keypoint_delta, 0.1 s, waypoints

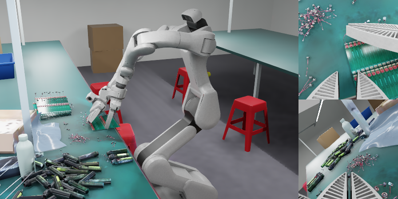R -338 776 1763, -17 17 -97, -75 62 24, 6. L -240 795 1759, -33 94 -3, -8 0 100, 38. Base. Camera 830, 0 34 94, 100 0 0

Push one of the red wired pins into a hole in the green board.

R499501501497505501506498498 L500499500500501504501501495 B499500499
